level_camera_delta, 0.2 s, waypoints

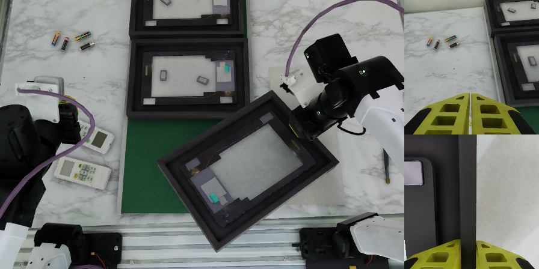R 194 716 245, -16 99 5, 82 10 56, 11. L -287 643 277, 5 51 86, 100 4 -8, 0. Camera 856, -2 95 30, 100 3 0

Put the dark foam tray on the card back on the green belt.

R485489488514530504489 L500500500500500500500
